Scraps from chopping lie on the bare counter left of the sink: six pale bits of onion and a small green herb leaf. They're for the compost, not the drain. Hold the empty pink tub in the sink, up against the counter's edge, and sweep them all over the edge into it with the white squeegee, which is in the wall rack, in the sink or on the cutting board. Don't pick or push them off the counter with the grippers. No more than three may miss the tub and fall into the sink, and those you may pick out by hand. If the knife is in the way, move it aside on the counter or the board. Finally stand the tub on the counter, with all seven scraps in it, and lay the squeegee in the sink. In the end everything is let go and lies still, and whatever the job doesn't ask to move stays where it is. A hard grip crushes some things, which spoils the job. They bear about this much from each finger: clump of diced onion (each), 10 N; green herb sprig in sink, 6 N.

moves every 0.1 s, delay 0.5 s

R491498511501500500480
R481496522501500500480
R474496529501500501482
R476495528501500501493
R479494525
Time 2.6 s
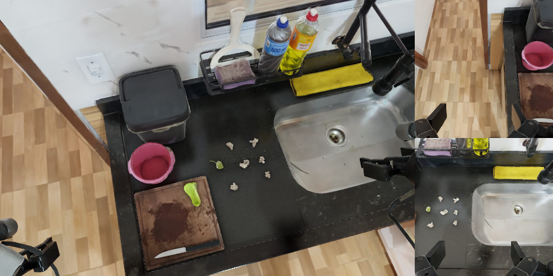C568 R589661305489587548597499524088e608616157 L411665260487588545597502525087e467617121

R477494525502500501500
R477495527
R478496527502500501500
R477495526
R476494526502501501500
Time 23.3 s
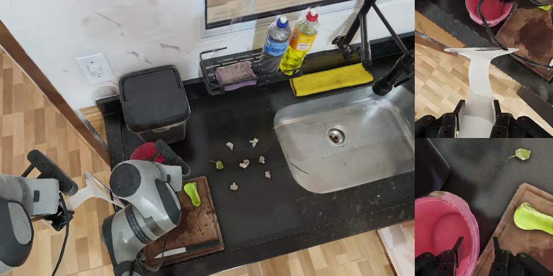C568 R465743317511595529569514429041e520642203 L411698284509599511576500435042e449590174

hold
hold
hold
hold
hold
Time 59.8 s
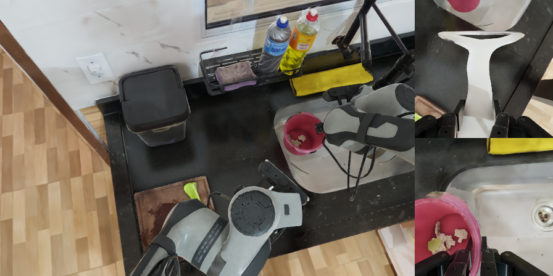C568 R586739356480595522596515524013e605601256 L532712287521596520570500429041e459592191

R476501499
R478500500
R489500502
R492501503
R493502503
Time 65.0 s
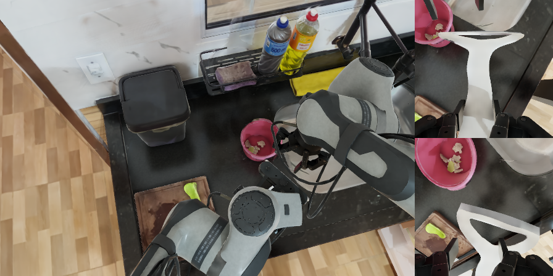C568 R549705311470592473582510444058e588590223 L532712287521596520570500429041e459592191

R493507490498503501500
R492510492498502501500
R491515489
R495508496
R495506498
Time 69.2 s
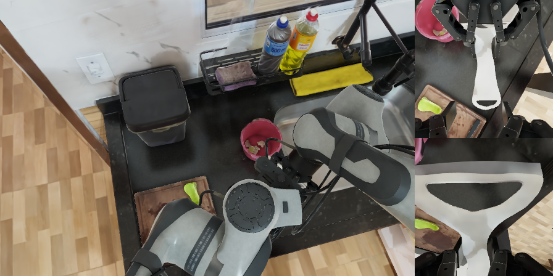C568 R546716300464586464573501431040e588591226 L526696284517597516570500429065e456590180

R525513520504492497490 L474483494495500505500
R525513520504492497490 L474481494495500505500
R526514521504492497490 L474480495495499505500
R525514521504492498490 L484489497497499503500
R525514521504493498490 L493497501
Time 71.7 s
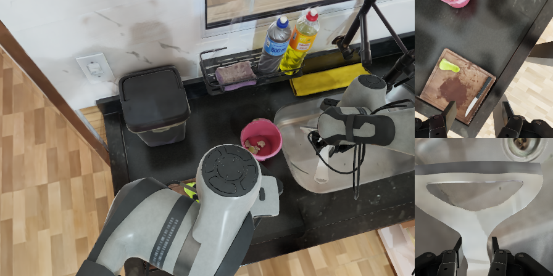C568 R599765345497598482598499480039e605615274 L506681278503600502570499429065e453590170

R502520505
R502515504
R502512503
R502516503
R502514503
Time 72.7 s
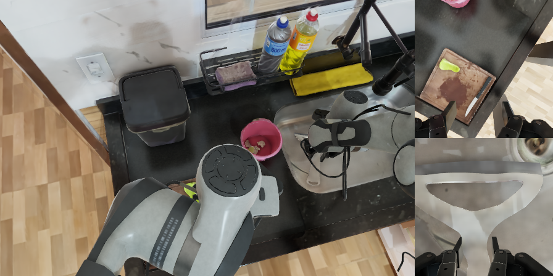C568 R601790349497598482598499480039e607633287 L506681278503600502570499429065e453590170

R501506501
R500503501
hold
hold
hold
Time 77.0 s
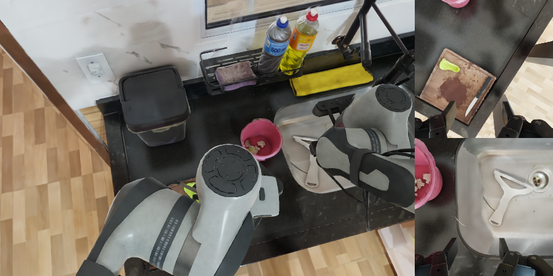C568 R584724332497600508597501524060e592591231 L506681278503600502570499429065e453590170

done
